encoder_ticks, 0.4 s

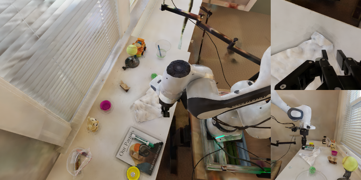R joints 8 -30 -9 -153 -4 123 0, 364 0 74, -3 3 -100, -5 100 3, 24. Camera 486 267 799, 3 -45 -89, -100 -8 1
2144,1710,1942,302,2007,3451,2050,24

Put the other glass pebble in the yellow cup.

2058,1640,1912,242,1957,3455,2077,25
